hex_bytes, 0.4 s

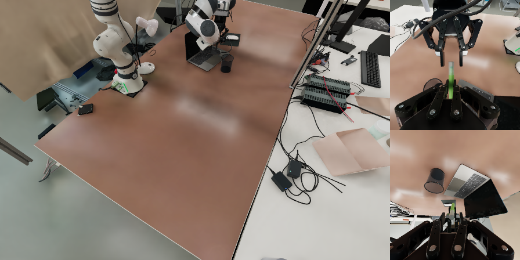R 121 636 1122, 19 62 76, -97 0 24, 42. L 135 667 1172, -16 79 -59, -97 0 25, 14. Camera 878, -1 83 56, 100 2 0

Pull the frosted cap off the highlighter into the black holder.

8017FF7EF809809802FFD7F77FD801800800800FF1
